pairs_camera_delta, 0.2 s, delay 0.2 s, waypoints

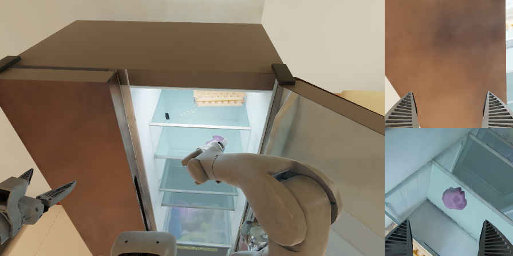R 89 87 977, 21 -7 98, -80 56 21, 119. L -425 153 710, 2 -31 95, 96 28 7, 119. Camera 851, 0 -78 -63

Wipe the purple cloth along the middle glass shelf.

R: position x=-4 y=+20 z=+31 rotation rx=-10.1 ry=+3.5 rz=-52.1
